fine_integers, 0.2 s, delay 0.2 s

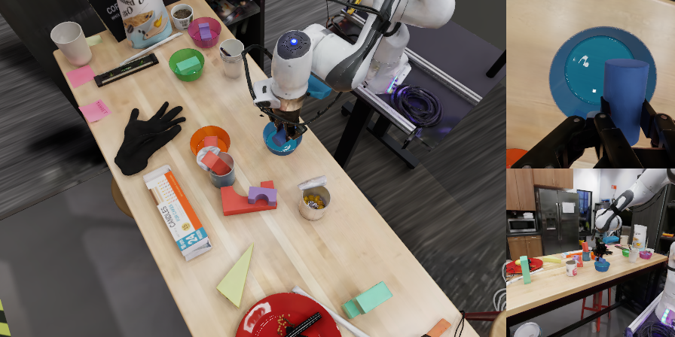R 488 11 86, 0 2 -100, -2 100 2, 31. Camera 934 366 976, -31 -33 -89, -74 68 0
48840,1122,8628,355,-31407,-256,3084

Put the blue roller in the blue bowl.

48474,-540,8359,314,-31397,25,5
